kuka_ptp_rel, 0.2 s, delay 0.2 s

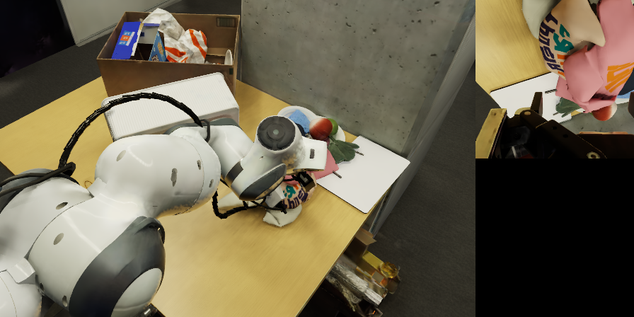R joints 5 39 1 -92 19 163 2, 819 88 208, 52 17 -84, 15 95 28, 88. Camera 223 -261 950, 51 47 -72, 68 -73 0

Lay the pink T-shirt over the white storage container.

PTP_REL {A1 0.03, A2 0.11, A3 -0.04, A4 0.13, A5 0.05, A6 -0.01, A7 -0.02}
